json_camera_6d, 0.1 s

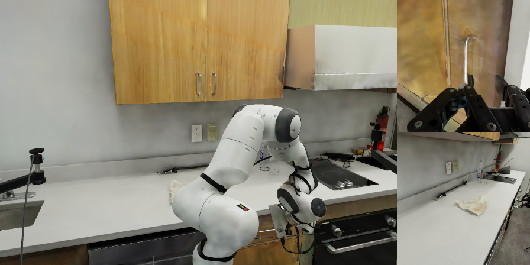R 361 419 1354, -22 43 88, -18 -90 39, 36. Camera 890, 0 -97 -24
{"arm": {"position": [0.361, 0.419, 1.354], "rotation": [-0.957, 0.072, -0.280, -0.183, -0.901, 0.393], "gripper": 0.036}}

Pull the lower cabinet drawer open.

{"arm": {"position": [0.358, 0.423, 1.342], "rotation": [-0.962, 0.068, -0.265, -0.178, -0.891, 0.417], "gripper": 0.036}}
